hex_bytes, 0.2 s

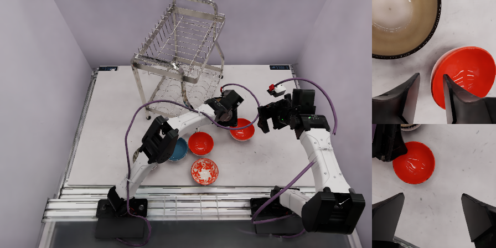R 305 769 475, -30 69 66, 90 -3 44, 85. L 175 906 538, 32 83 46, 95 -28 -15, 36. Camera 969, -2 86 51, 100 3 0

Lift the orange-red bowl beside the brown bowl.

8008008008008008000008058037F8800800800952
